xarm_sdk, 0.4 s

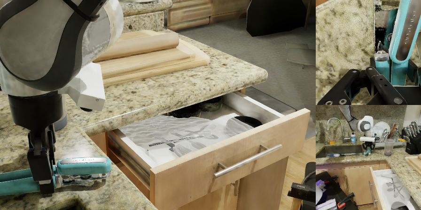R 592 117 185, 0 0 -100, -52 85 0, 51. Camera 236 538 590, 32 -83 -46, -93 -36 0
arm.set_servo_cartesian([592.2, 116.6, 184.6, 179.9, -0.1, -148.6])
arm.set_gripper_position(488)

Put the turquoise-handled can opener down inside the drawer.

arm.set_servo_cartesian([525.2, -1.9, 229.0, 177.7, -0.5, -141.3])
arm.set_gripper_position(104)
